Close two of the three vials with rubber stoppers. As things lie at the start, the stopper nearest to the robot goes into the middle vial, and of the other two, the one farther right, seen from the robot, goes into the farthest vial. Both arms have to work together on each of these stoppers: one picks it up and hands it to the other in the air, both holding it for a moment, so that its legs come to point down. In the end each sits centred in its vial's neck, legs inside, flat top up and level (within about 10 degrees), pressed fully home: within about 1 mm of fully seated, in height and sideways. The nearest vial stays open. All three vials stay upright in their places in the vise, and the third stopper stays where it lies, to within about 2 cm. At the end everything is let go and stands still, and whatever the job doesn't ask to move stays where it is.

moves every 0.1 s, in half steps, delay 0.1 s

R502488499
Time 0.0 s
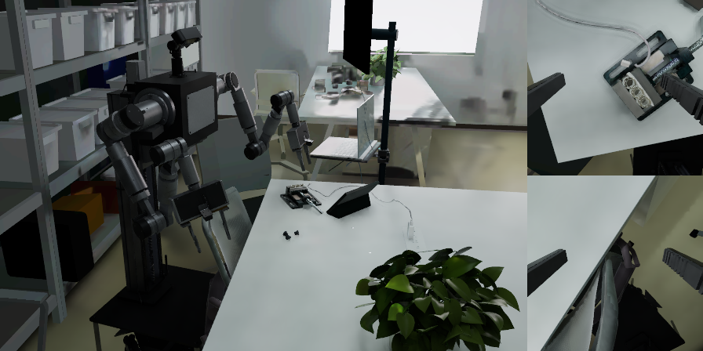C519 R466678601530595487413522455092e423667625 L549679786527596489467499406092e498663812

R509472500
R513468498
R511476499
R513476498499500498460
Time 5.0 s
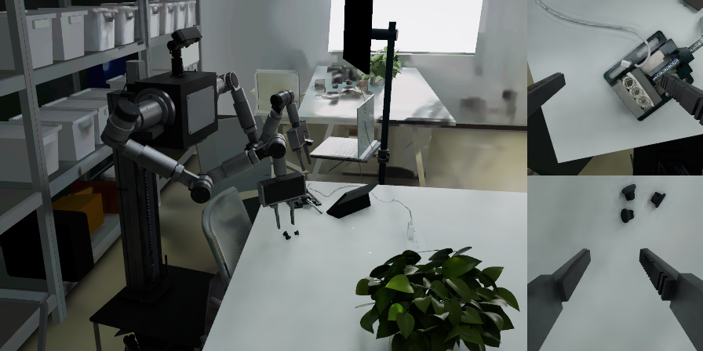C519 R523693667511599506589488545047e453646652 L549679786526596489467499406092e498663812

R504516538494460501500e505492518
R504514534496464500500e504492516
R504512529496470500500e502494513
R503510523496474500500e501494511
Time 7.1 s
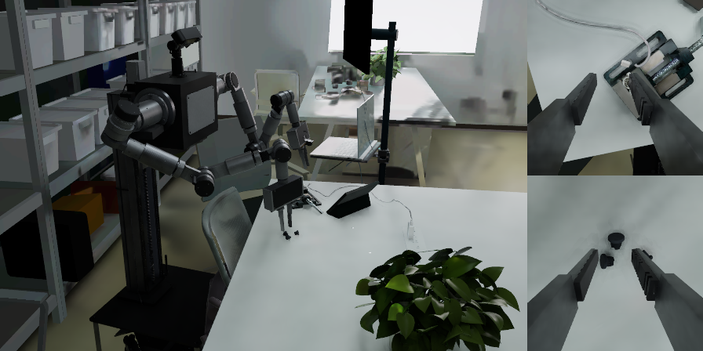C519 R524703681509600504572491568032e453645659 L549679786526596489467499406031e498663812

R499510507500504500500
R498508505
R498506505500504500500
R498506505
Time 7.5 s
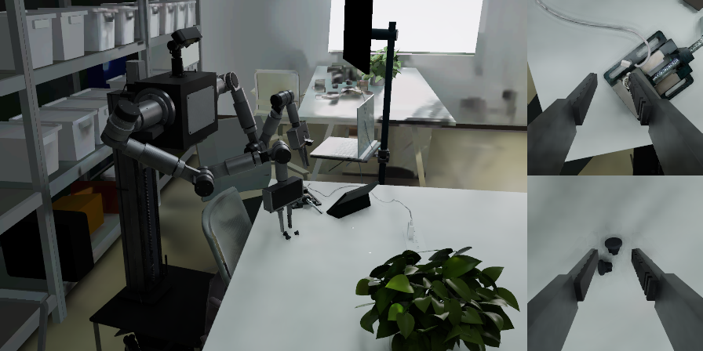C519 R523705683509600504574491566032e452645660 L549679786526596489467499406030e498663812

R500506504500504500500
R499504503 Le504498512
R500504500 Le505498513
R502504499
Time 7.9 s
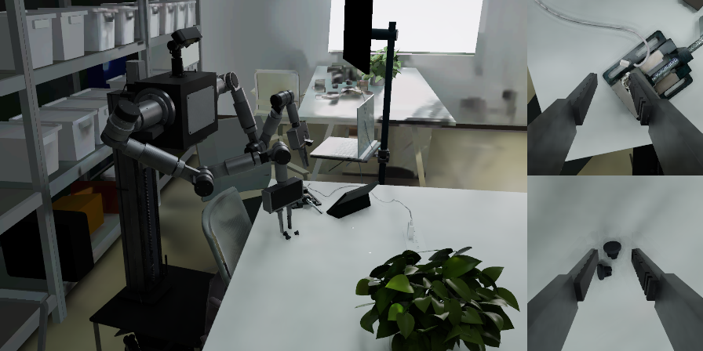C519 R523706683509600503576491565032e452645661 L548679785526596489467499406030e498663813

R502504499
R502504499
R501504497
R501506497
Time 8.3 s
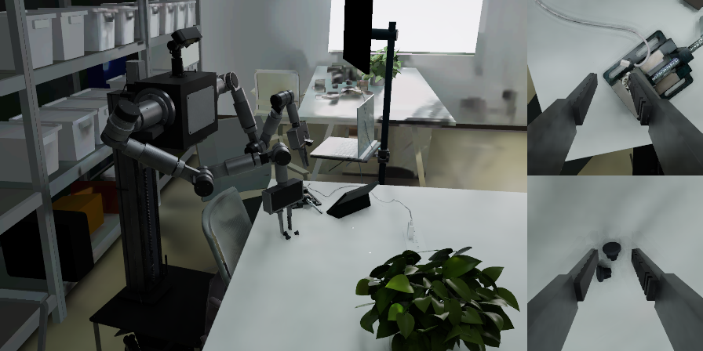C519 R523706683509600503576491565032e452645661 L549679785526596489466499406030e498663813

R502506499
R500504500
R502504499
R502504499
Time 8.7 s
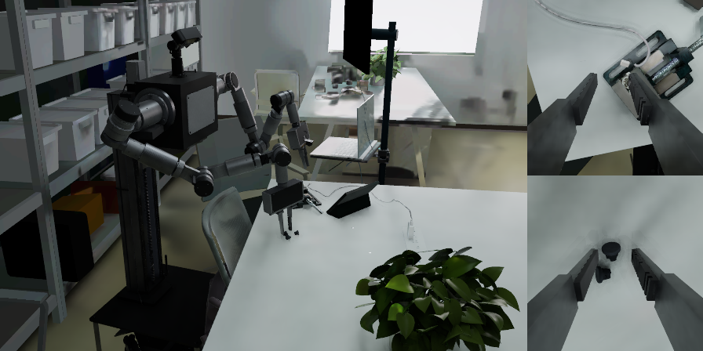C519 R524707683509600503576491565032e452645661 L549679785526596489467499406030e498663813

R501504497
R501504497
hold
hold
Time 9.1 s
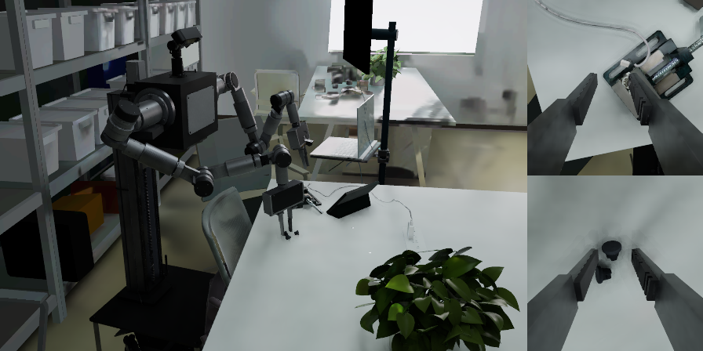C519 R524708683509600503576491565032e452645660 L549679785526596489467499406030e498663813

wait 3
R500504500
R499506498
R501504497
R501504497
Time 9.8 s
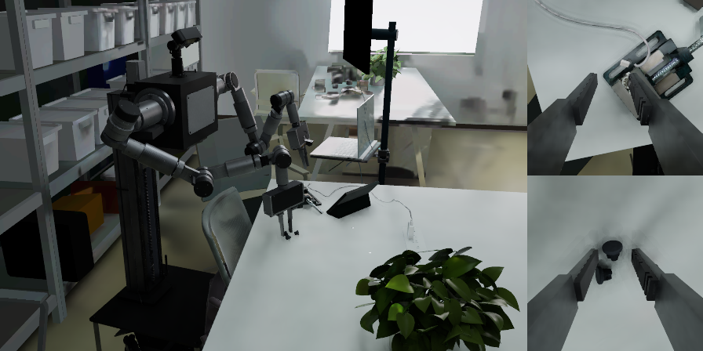C519 R524709683509600503576491565032e452645660 L549679785526596489467499406030e498663813

R501504497
R501504497
R499504498503502501500
hold
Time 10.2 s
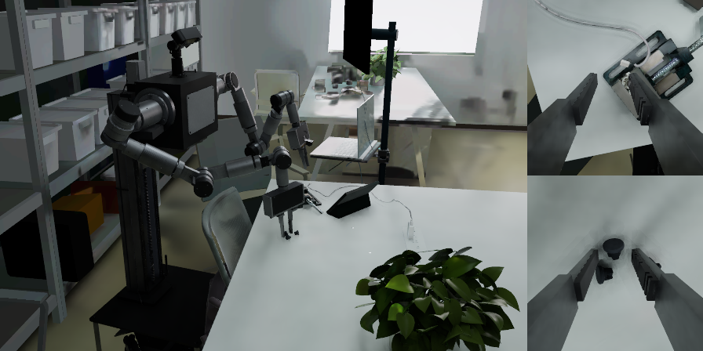C519 R524710682509600504576491565032e451646660 L549679785526596489467499406030e498663813

R501502497
R503502496
R503502496
R504502495
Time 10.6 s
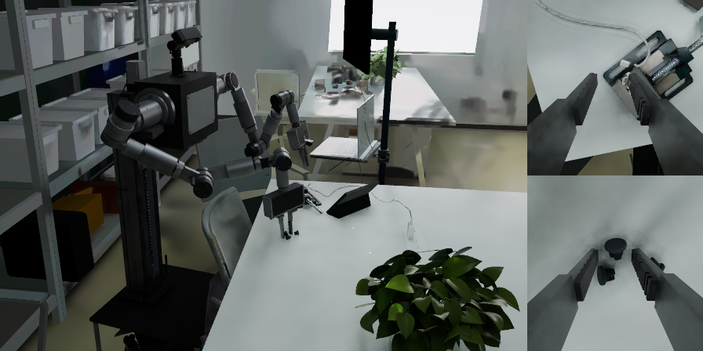C519 R524710682509600504576491564032e452646659 L549679785526596489467499406030e498663813

R504502498
hold
hold
hold
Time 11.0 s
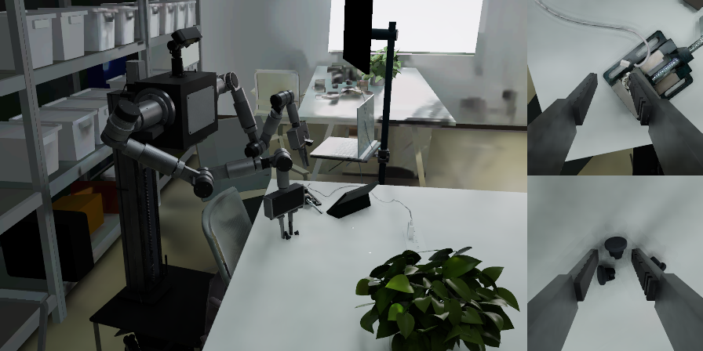C519 R524711681508600504576491564032e452645659 L549679785526596489467499406030e498663813

hold
R502500499499500498469
R500500500499500498469
R498500501498500501479
R500500500500500500490
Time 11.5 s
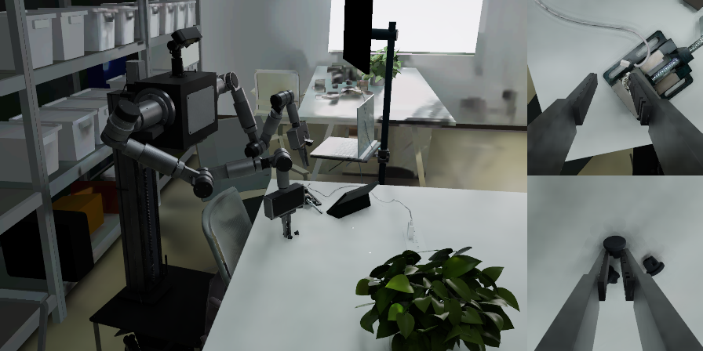C519 R525711681509600504576490564010e452646659 L549679785526596489467499406030e498663813

R502500499500500500491
R500500500500500500491
R500488500
R500476500
R500472500
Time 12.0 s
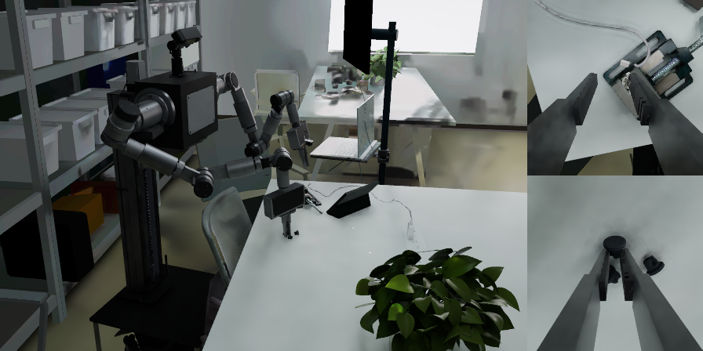C519 R525709681509600504576491564010e452645659 L549679785526596489467499406030e498663813

R500472500
R500472500
R500484500
R500494500
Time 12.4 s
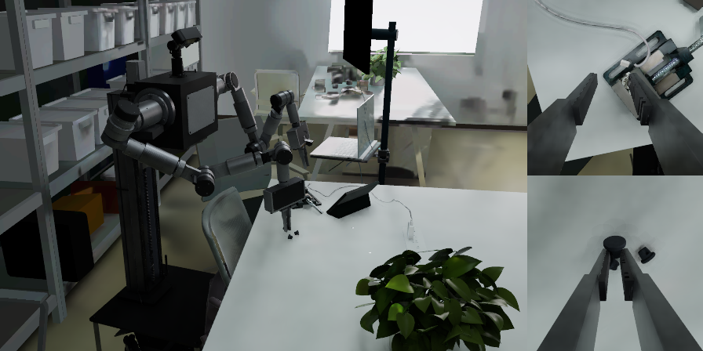C519 R525704681509600504576491564010e453644659 L549679785526596489467499406030e498663813

hold
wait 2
R501500502e500498500
R504500507504508498491e498502501
R505498513508516498491e496506500
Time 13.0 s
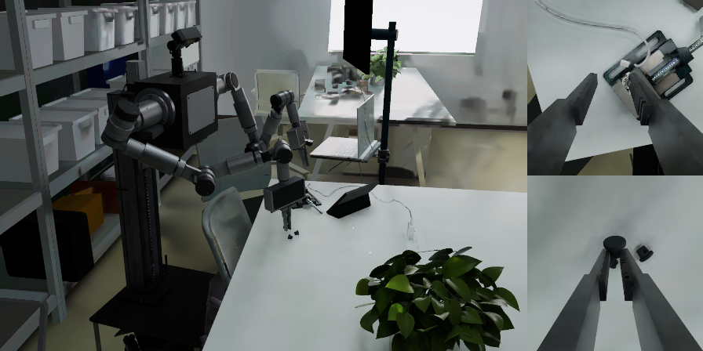C519 R525703681509599504578490562010e453644659 L549679785526596489467499406030e498663813

R506496520512524496491e493508499
R506492526515530495491e488514499
R506490530520534494491e487516500
R508490534522538495491e484516499
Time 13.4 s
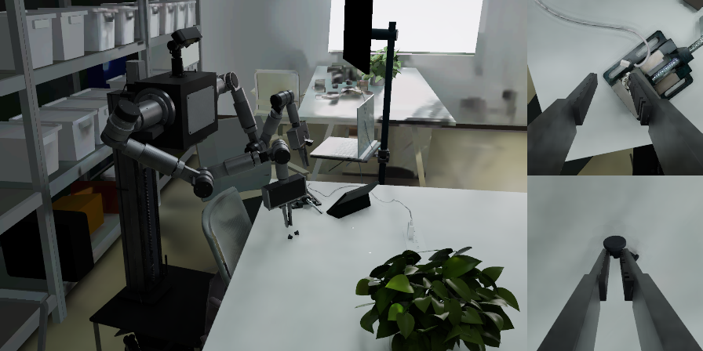C519 R526701687515598513589481542010e451646659 L549679785526596489467499406030e498663813

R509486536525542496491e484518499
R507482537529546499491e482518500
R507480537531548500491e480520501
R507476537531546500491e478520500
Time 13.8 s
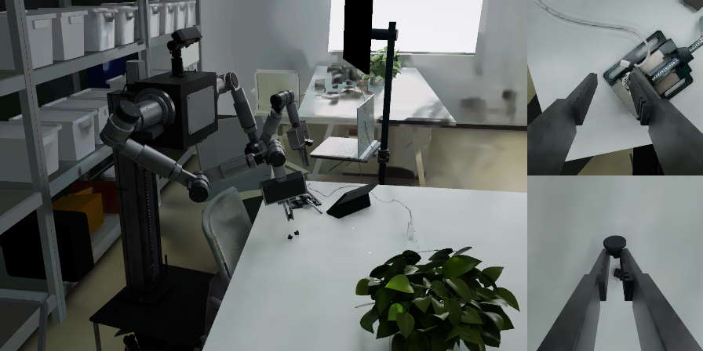C519 R528698695523594526597475505010e447650659 L549679785526596489467499406030e498663813

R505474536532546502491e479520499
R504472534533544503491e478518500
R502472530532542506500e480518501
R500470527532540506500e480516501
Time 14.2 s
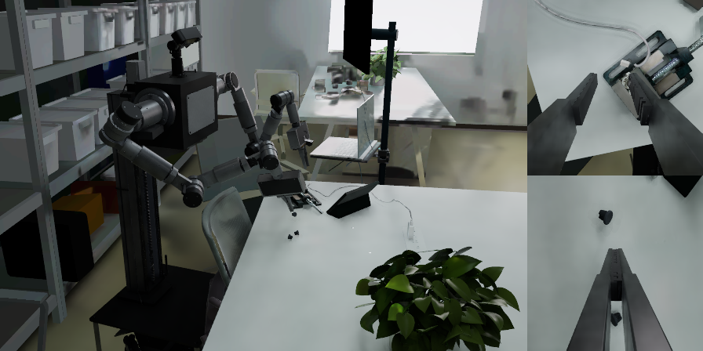C519 R529692702532587538592481466000e443654659 L549679785526596489467499406030e498663813

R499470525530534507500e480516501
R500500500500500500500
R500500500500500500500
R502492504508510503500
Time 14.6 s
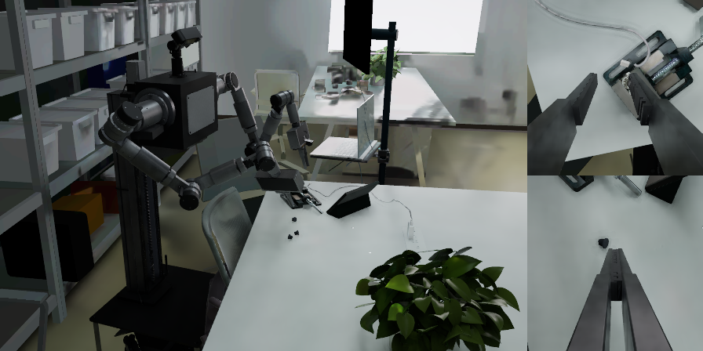C519 R530689704535583543588487454000e441656659 L549679785526596489467499406030e498663813

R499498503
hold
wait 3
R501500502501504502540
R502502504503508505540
